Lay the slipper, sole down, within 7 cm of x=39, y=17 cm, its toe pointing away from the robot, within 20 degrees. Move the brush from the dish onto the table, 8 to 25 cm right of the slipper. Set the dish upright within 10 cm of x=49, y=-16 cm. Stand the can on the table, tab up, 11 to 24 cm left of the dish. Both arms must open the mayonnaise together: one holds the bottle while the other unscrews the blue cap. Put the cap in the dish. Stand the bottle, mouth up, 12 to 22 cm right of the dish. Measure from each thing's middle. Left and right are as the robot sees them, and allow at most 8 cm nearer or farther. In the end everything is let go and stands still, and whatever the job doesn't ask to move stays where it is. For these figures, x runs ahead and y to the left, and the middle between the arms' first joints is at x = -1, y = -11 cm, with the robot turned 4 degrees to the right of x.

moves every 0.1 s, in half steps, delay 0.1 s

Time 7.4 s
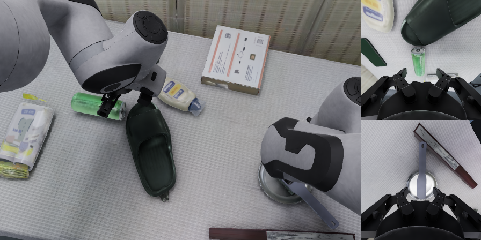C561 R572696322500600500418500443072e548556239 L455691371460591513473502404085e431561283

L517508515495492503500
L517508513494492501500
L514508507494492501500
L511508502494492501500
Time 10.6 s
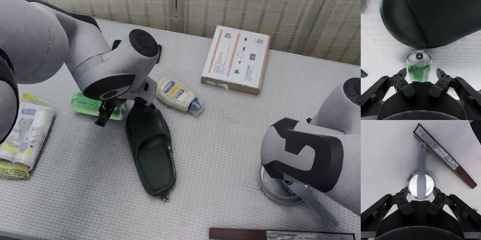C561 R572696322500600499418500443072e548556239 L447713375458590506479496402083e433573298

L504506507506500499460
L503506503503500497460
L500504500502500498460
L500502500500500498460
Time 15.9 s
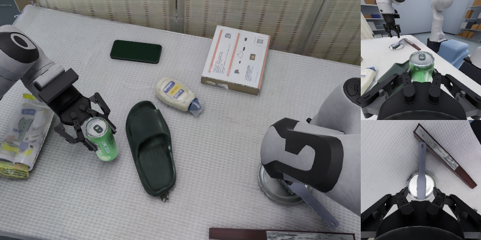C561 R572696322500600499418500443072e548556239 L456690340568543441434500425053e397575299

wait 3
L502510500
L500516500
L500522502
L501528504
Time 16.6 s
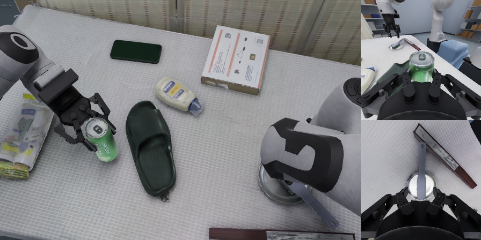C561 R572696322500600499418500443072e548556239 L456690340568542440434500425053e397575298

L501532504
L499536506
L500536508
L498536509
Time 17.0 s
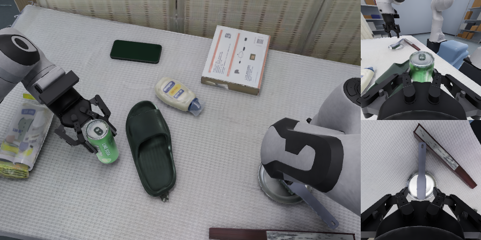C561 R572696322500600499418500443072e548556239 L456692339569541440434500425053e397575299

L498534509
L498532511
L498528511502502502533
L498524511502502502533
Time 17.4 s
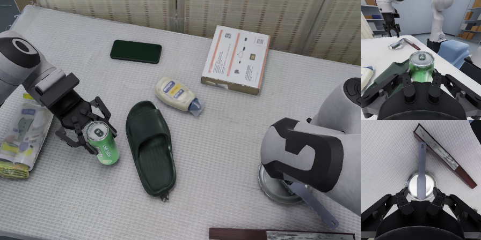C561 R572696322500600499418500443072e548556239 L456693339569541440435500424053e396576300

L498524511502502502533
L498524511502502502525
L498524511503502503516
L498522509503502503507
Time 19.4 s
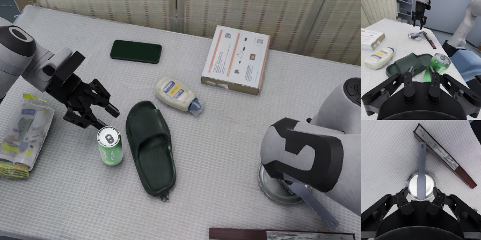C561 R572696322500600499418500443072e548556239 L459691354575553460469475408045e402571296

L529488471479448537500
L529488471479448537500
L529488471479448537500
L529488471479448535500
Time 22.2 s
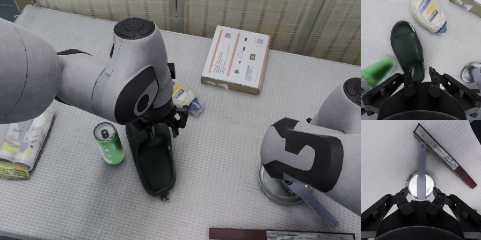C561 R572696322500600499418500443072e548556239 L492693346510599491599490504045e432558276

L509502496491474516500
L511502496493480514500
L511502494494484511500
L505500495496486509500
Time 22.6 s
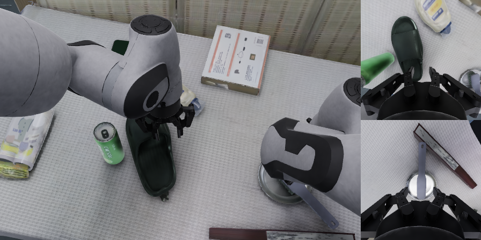C561 R572696322500600499418500443072e548556239 L494693346506599488599496514045e434559278

L499500496495488507500
L493498497497490507500
L489498498497492507500
L489496498497492507500
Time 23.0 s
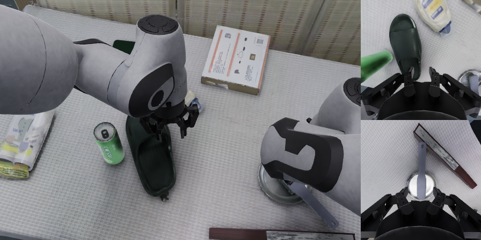C561 R572696322500600499418500443072e548556239 L496694345505599487599497516045e434560280

L489496496499494506500
L491496498499494504500
L495496497
L495496497
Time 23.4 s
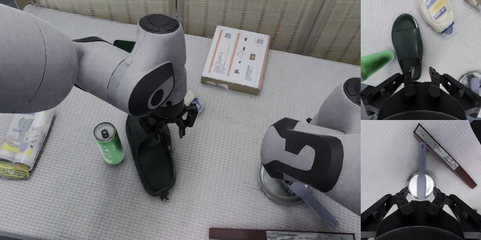C561 R572696322500600499418500443072e548556239 L495694345503599486598499519045e434560280

L498496498
hold
hold
hold
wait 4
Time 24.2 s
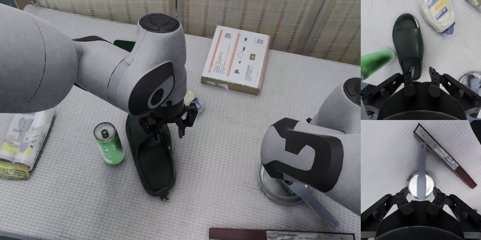C561 R572696322500600499418500443072e548556239 L495693345503599486598500520045e434560280

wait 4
L496522501
L495542505
L494566509
L499588513502498498500
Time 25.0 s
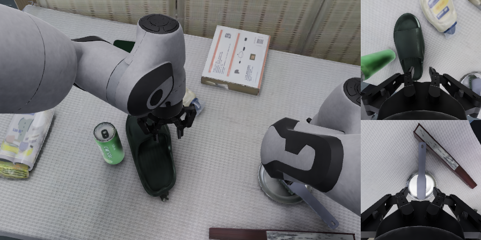C561 R572696322500600499418500443072e548556239 L494694345502599486598501519045e435561280

L507594513
L510592510
L512576510
L514562509
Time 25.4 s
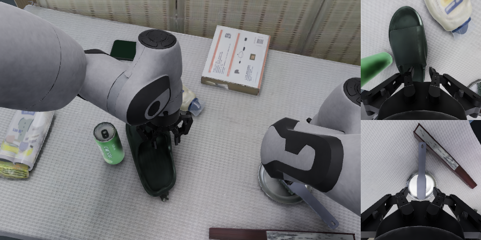C561 R572696322500600499418500443072e548556239 L492705345502599485598501519045e436564286

L515542511
L513526514
L514516516
L514514516
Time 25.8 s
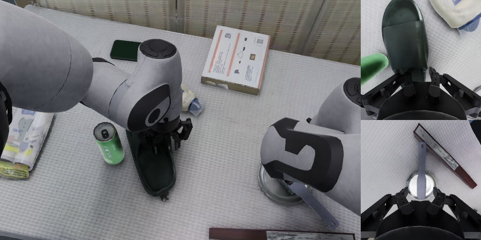C561 R572696322500600499418500443072e548556239 L492710345502599485598501519045e437566289

L514512516503498497460
L514512516503498497460
L511512512502498498460
L508512509500498498469
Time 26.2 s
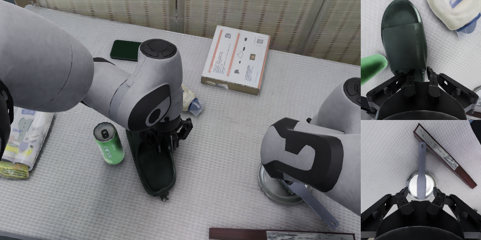C561 R572696322500600499418500443072e548556239 L493710346502599486598500520027e438567290

L505508505500498500478
L502504502500500500487
L500480500500500500493
L500454500500500500494
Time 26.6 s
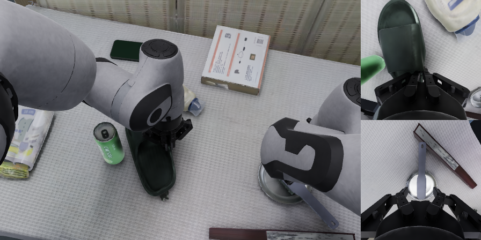C561 R572696322500600499418500443072e548556239 L494711347503599486598500520006e438567290

L500408500500502500494
L499366494
L496328489498506500494
L494354481498506498494
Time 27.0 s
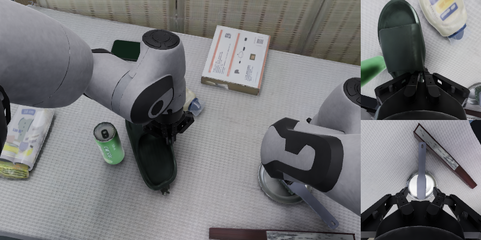C561 R572696322500600499418500443072e548556239 L495703349502599488598500521006e437565287

L491350477496510499494
L475352469493514497494
L462342463493518497494
L427352454493522497494
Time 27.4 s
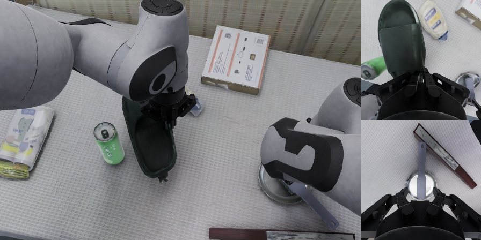C561 R572696322500600499418500443072e548556239 L494684350501599488598501518006e434558275

L396366444495526497494
L382408437495526497494
L379444432495524497494
L384470426495522495494
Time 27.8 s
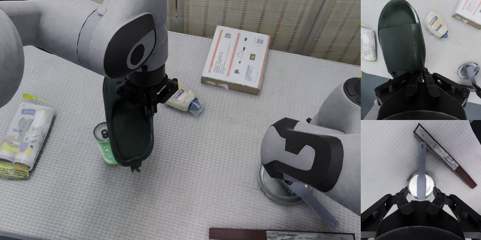C561 R572696322500600499418500443072e548556239 L482667348499599488600502507006e429553262

L414484432495516495494
L419488435495516495494
L417486436495518495494
L409486436497520495494
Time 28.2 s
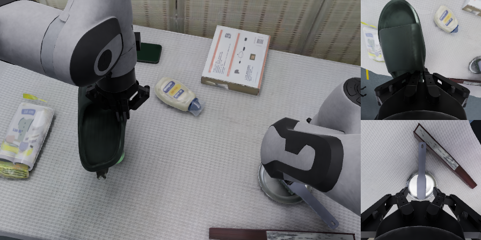C561 R572696322500600499418500443072e548556239 L469666343498599487600502500006e426551252

L422484443497516495494
L420484441497516495494
L416486440497518495494
L407488438497520495494
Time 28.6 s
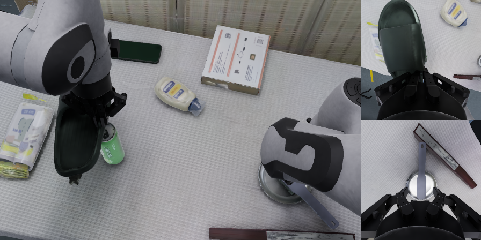C561 R572696322500600499418500443072e548556239 L457666340498599487600502494006e423551246

L420488443497516497494
L420500443498516498494
L419512444500518498494
L412524443500520498494
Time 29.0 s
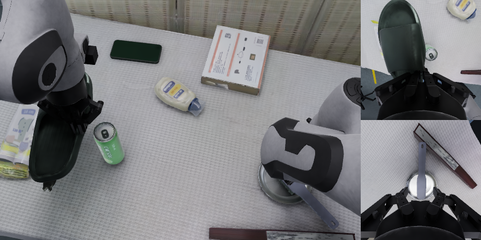C561 R572696322500600499418500443072e548556239 L446666336498599486599500488006e421551240

L428520452500518498494
L440540460502516498494
L454556465502518500494
L458576466502518500494
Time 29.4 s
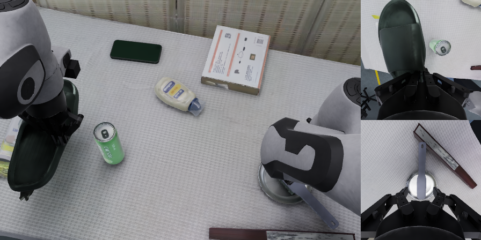C561 R572696322500600499418500443072e548556239 L437671331497599485598500482006e420551238

L467564470502514498494
L477572476500512498494
L482578483500512498494
L487590488500514498494
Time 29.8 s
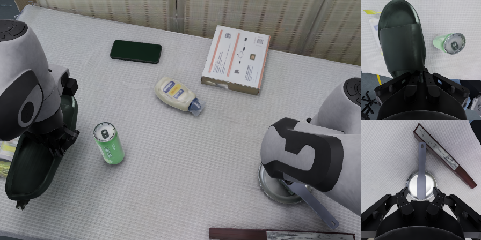C561 R572696322500600499418500443072e548556239 L433681329496599487597501478006e420551241

L489576488500512498494
L489580488498510498494
L490576490498508498494
L490574490498508498494
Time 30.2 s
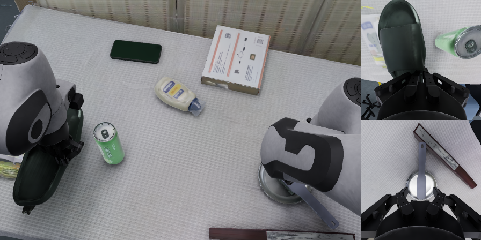C561 R572696322500600499418500443072e548556239 L433693329496599487597500474006e421551252

L490568490498506498494
L492552490500506498494
L492542491
L492532491
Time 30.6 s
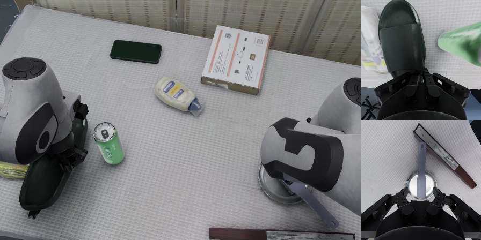C561 R572696322500600499418500443072e548556239 L433703328496599486596500473006e422553262

L490526492
L490522492
L490516492
L490514492
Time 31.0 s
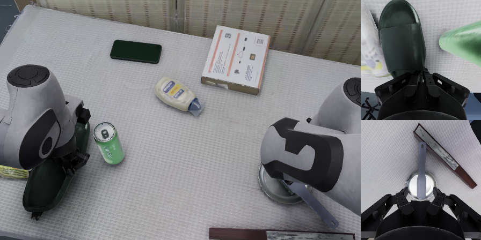C561 R572696322500600499418500443072e548556239 L433707328496599487596500472006e422554267

L490514492
L491512494
L491510494
L491510494
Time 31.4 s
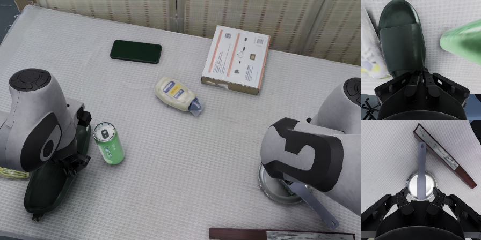C561 R572696322500600499418500443072e548556239 L433710328497599487596500471006e422555269

L491504494
L491502494
L491500494
L491498494
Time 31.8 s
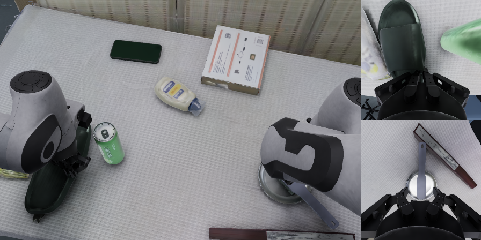C561 R572696322500600499418500443072e548556239 L433711328497599487596499471006e422555271

L491498494
L491498494
L492498493
L494498493
L496498493
L498498492
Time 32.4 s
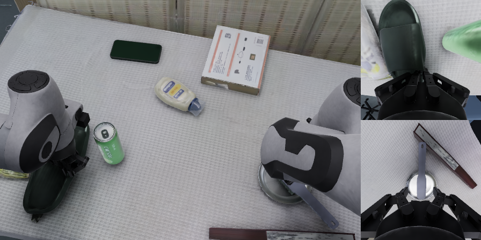C561 R572696322500600499418500443072e548556239 L432711328497599487596500472006e422555271

L501498494
L501498494
L503498495
L501498496
L502498498
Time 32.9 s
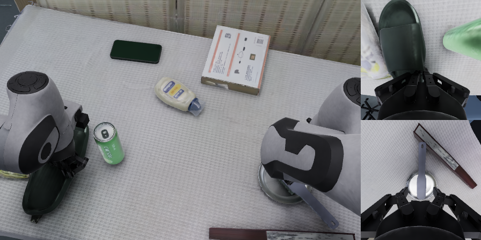C561 R572696322500600499418500443072e548556239 L431711328497599487596500472006e422555271

hold
hold
hold
hold
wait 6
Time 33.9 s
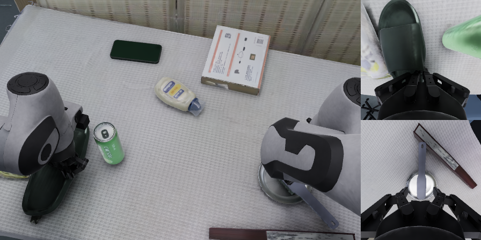C561 R572696322500600499418500443072e548556239 L431711327496599487596500471006e422555270

R500518498 L501498504500500500529
R501536494 L503498503500500500529
R500560492 L503498503500500500526
R502576491 L502500502498500500518
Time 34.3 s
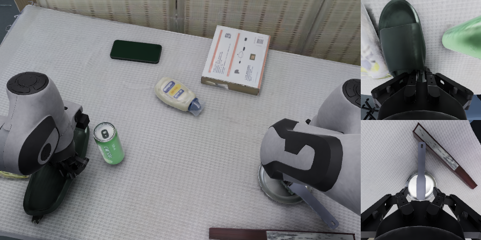C561 R572698321499600499418499443072e549556240 L431711327496599487596500471022e422555270

R502578491 L502476502498500500509
R503574493 L502452500
R503556497 L496424499
R502540500 L490404500
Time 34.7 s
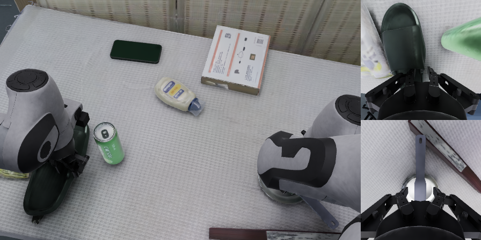C561 R572709320498600498417498444072e552560247 L431708328496599487596500470035e422554267

R503528503 L487394499
R503514505 L475396499505498497530
R505506505 L463402498511498494530
R505502505 L453408498515496493526
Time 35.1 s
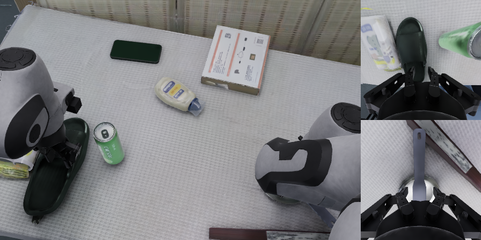C561 R572713319498600498417497444072e553562250 L429694330495599489595501470043e421551252

R505500505 L461436488510496492518
R505502505 L454444487510498492509
R505502505 L448450488510498492500
R503502503 L455458489509498492500
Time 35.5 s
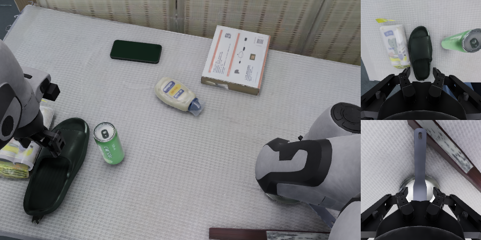C561 R572713320499600499418498443072e553562251 L422683332497600497595502470065e420551239

R500502502502502498460 L471472488505498493500
R500502500500504500460 L489488486
R498502498500504500460 L501498484
R498500498500504500460 L505504485
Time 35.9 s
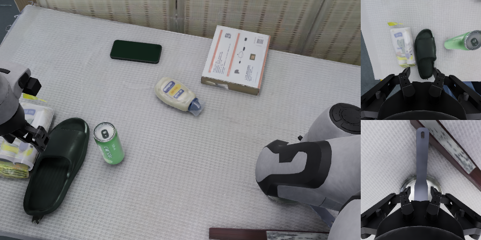C561 R573713320500600499418499442053e553562251 L416678332498600501596502471065e419551232

R498500498500502500460 L505504487
R498498498500502500462 L505504487
R496476499500500500464 L506502489
R491454498500500500464 L505502493
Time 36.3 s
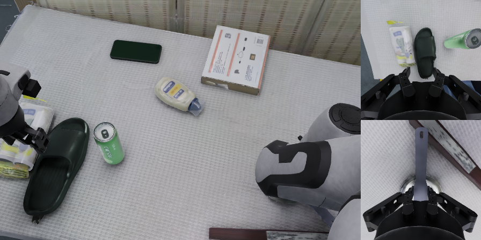C561 R572713320500600499418499443037e553562251 L416679331499600500596501471065e419552232

R465444497500498500464 L505500497
R437436493500496500490 L506500499
R417438487 L504498501
R402450480498490500490
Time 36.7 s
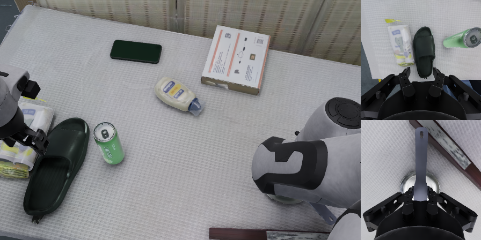C561 R569709322500600501418501443037e551560248 L417679330500600500596500471065e419552232

R398462475496486501490
R398472473496482501490
R429480474496488501490
R431482476498484500490
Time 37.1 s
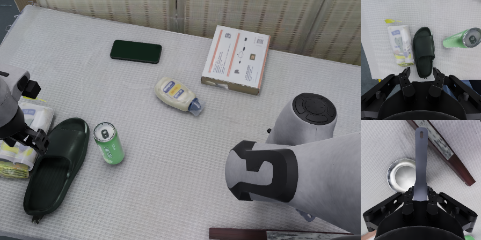C561 R553705321500600501422500437037e546558244 L417679331500600500596500471065e418552231

R428484478498478500490
R416484479498472500490
R435484483498476500490
R433484484500474498490
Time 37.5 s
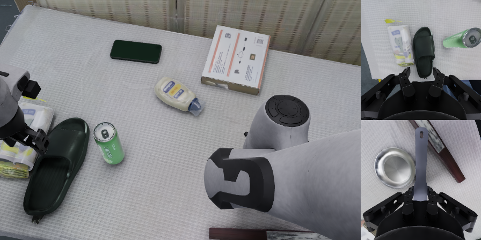C561 R542705320499600500428499430037e543557243 L417679331500600500596500471065e418552231

R431484482500470498490
R419484483500466498490
R437484483500474500490
R435484483500472500490
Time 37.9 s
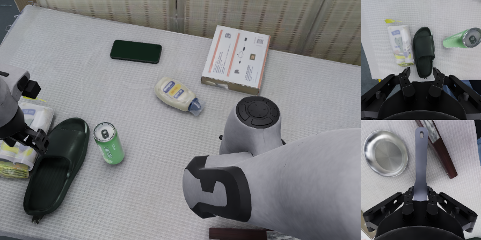C561 R530705319500600500438500422037e540557243 L417679331500600500596500471065e418552231

R434484485500468498490
R423486486500464498490
R440486488500470498490
R436486489498470500490
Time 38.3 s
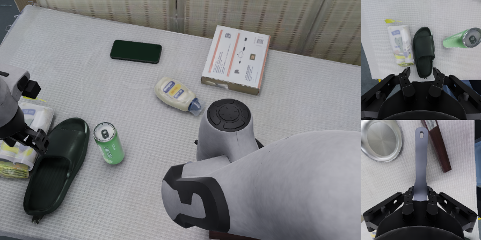C561 R519705318500600500449500414037e537557243 L417679331500600500596500471065e418552231

R433486492498468500490
R421486494498462498490
R440488496498470498490
R434492496498468498490
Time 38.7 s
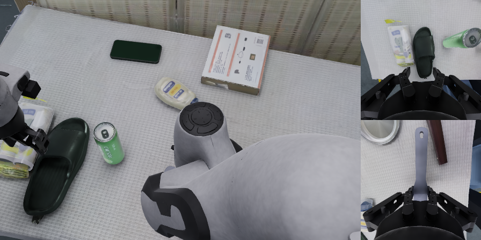C561 R508704316499600501461501408037e534557243 L417678331500600500596500471065e418552231

R432496496496466499490
R420498497496462499490
R438498499496470499490
R432498498496470499490
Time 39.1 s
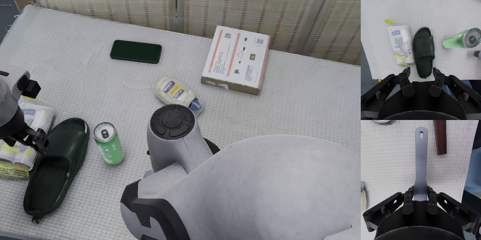C561 R497703315500600502474502404037e532557243 L417678331500600500596500471065e418552231

R428500499496470499490
R418500499496466499490
R436500499494472499490
R433500500493474497490
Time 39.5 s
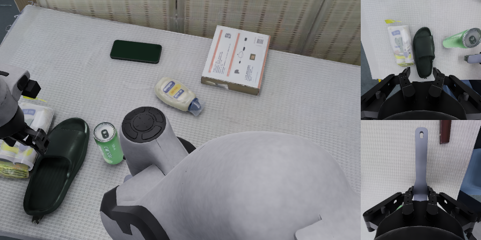C561 R485703315499600502486502401037e529559245 L417678331500600500596500471065e418552231

R429500501495476497490
R416500501495474497490
R433500500496480499490
R433508500496486499490
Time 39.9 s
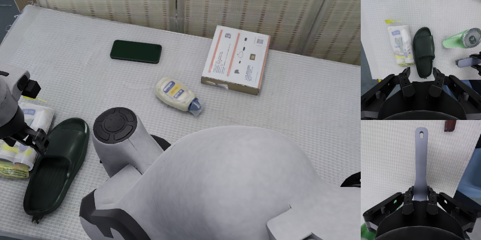C561 R475704314499600502497501400037e527560248 L417678331500600500596500471065e418552231

R439514501495490497490
R441518502495494497490
R443518502495496497490
R456514505495496497490
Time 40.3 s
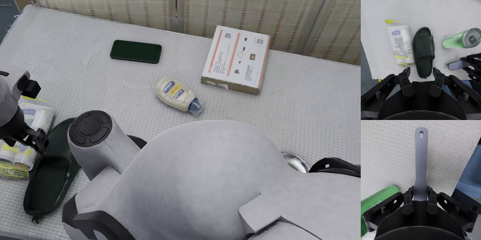C561 R465705313499600501502501400037e524563251 L417678331500600500596500471065e418552231

R471516506
R484518510
R492520510
R496518509
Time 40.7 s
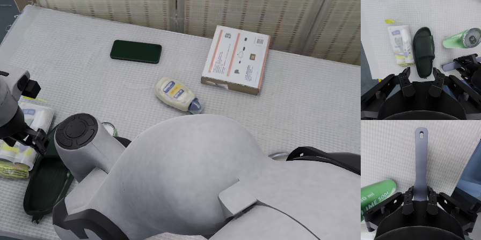C561 R460708313499600500504500400037e521565255 L417678331500600500596500471065e418552231

R496516509
R498516509
R498510509
R498510509
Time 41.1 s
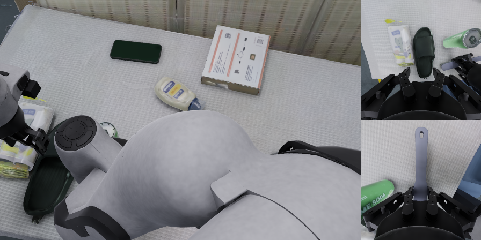C561 R459711313500600499504499400037e520567257 L417679331500600500596500471065e418552232

R498508509
R498504509
R496502509
R496498509
